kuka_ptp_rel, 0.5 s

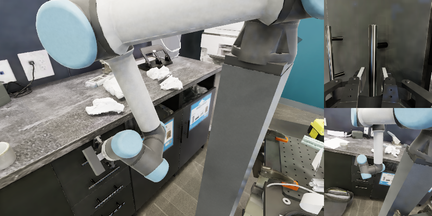R joints -145 13 96 -241 -115 -65, 403 319 -103, 74 0 -67, 67 0 74, 24. Camera -123 526 422, 57 -63 -52, -74 -67 0

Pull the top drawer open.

PTP_REL {A1 0.14, A2 0.65, A3 -0.59, A4 -0.08, A5 -0.10, A6 0.10}
GRIP(19.7)
